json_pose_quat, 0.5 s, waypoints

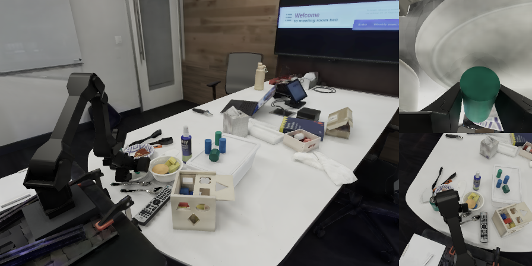R 355 208 27, 65 15 -75, -40 90 -17, 24. Camera -63 -586 617, 64 63 -44, 70 -72 -1
{"arm": {"position": [0.355, 0.208, 0.027], "rotation": [0.354, -0.223, 0.908, -0.004], "gripper": 0.024}}

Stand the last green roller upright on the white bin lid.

{"arm": {"position": [0.359, 0.183, 0.102], "rotation": [0.359, 0.014, 0.929, 0.091], "gripper": 0.012}}
